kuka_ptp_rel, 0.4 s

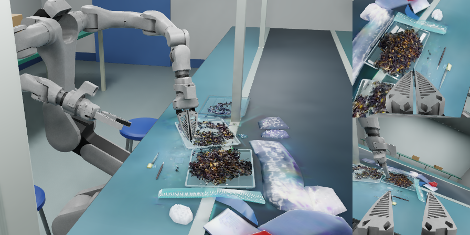R joints -155 5 5 -168 -20 -23 16, 370 -255 188, 94 1 -34, 12 -94 31, 119. L joints -4 19 94 -78 -88 63 -1, 579 -77 89, 21 -33 -92, -86 -51 -1, 5. Camera 927 -1674 805, -23 90 -36, 97 25 0

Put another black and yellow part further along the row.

L: PTP_REL {A1 5.71, A2 -15.79, A3 -2.63, A4 13.79, A5 -3.97, A6 -4.17, A7 10.56}
L: GRIP(0.0)
